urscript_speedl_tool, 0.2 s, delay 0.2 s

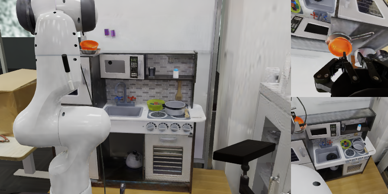R -366 47 1326, -4 75 66, -100 2 -8, 37. Camera 537, 0 30 95, 100 0 0

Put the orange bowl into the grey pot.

speedl(in_tool([0.003, 0.010, 0.135, 0.01, 0.02, -0.01]), a=5)
rq_move(152)
